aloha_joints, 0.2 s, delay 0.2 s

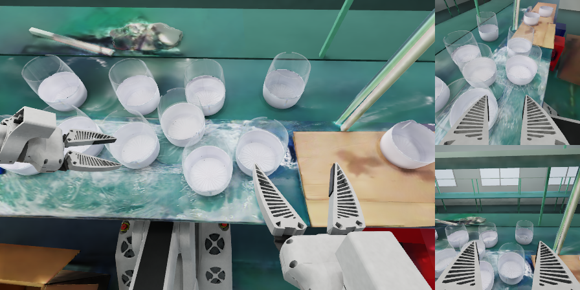R joints -122 -8 139 -167 139 -69 -2, 121 -343 414, 94 -2 -35, -2 -100 -2, 119. L joints 45 62 5 -143 -61 78 -38, 255 59 230, 23 -64 -73, -94 -34 1, 73. Base. Camera -1 -214 747, 46 -1 -89, -3 -100 -1
[0.779, 1.090, 0.079, -2.502, -1.063, 1.369, -0.657, 0.61, -2.124, -0.134, 2.420, -2.911, 2.429, -1.200, -0.027, 0.99, 0.000, 0.000, 0.000]

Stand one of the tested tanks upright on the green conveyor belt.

[0.779, 1.090, 0.079, -2.502, -1.063, 1.370, -0.657, 0.61, -2.124, -0.134, 2.420, -2.911, 2.429, -1.200, -0.027, 0.99, 0.020, 0.004, 0.000]
